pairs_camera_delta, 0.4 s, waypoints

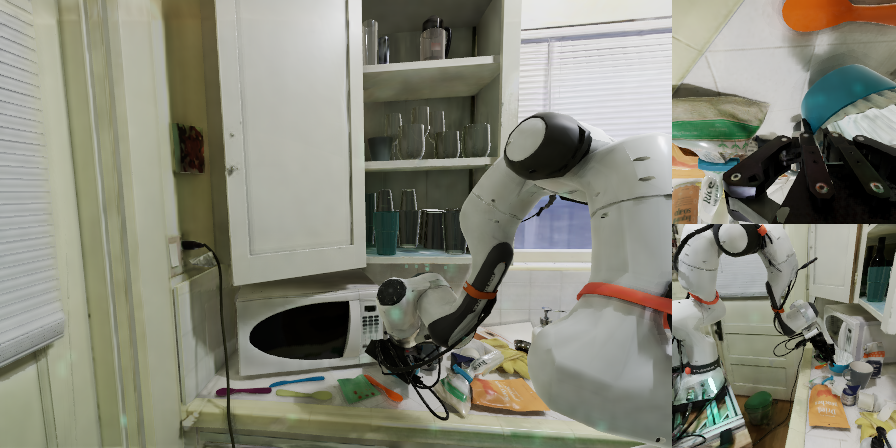R 232 404 899, 32 73 60, -67 -27 69, 11. Camera 563, -2 -100 -9

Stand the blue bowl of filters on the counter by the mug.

position x=-3 y=+21 z=-2 rotation rx=+0.4 ry=-0.7 rz=+1.2 grip=-11
